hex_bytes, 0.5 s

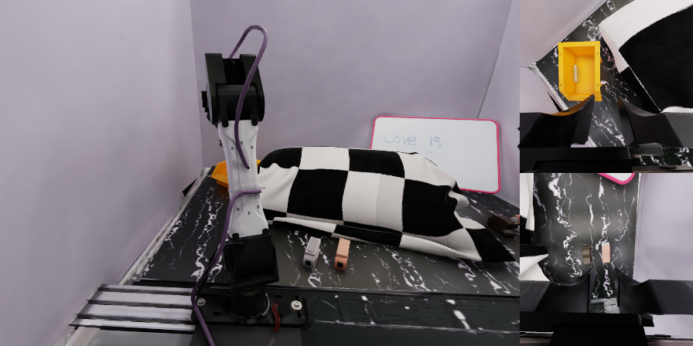R 729 254 579, 16 86 49, 99 -12 -11, 38. L -61 256 817, 43 67 60, 77 7 -63, 45. Camera 406, 0 37 93, 100 -1 0

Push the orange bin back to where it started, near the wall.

8008008008008008008F98128037E580580C80776A
